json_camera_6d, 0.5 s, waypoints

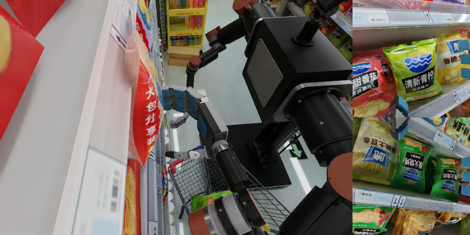R -37 -56 1205, -100 4 8, 4 -59 81, 139, tips -101 -35 149, -162 -197 129, -134 -218 126, -104 -235 124. L -25 51 559, -99 16 -4, -17 -95 26, 137, tips -104 38 147, -153 199 131, -124 216 129, -90 227 131. Camera 583, 0 -57 -83
{"right": {"position": [-0.037, -0.056, 1.205], "rotation": [-0.083, -0.806, -0.585, 0.044, -0.590, 0.806], "gripper": 0.139, "thumb": [-0.101, -0.035, 0.149], "index": [-0.162, -0.197, 0.129], "middle": [-0.134, -0.218, 0.126], "ring": [-0.104, -0.235, 0.124]}, "left": {"position": [-0.025, 0.051, 0.559], "rotation": [-0.008, -0.261, -0.965, -0.167, -0.952, 0.258], "gripper": 0.137, "thumb": [-0.104, 0.038, 0.147], "index": [-0.153, 0.199, 0.131], "middle": [-0.124, 0.216, 0.129], "ring": [-0.090, 0.227, 0.131]}}

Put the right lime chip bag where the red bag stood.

{"right": {"position": [-0.037, -0.056, 1.205], "rotation": [-0.083, -0.807, -0.585, 0.045, -0.589, 0.807], "gripper": 0.140, "thumb": [-0.101, -0.035, 0.149], "index": [-0.161, -0.197, 0.129], "middle": [-0.134, -0.218, 0.126], "ring": [-0.104, -0.234, 0.124]}, "left": {"position": [-0.012, 0.049, 0.559], "rotation": [-0.026, -0.248, -0.968, -0.104, -0.963, 0.249], "gripper": 0.140, "thumb": [-0.103, 0.039, 0.147], "index": [-0.153, 0.198, 0.131], "middle": [-0.123, 0.216, 0.130], "ring": [-0.090, 0.226, 0.131]}}
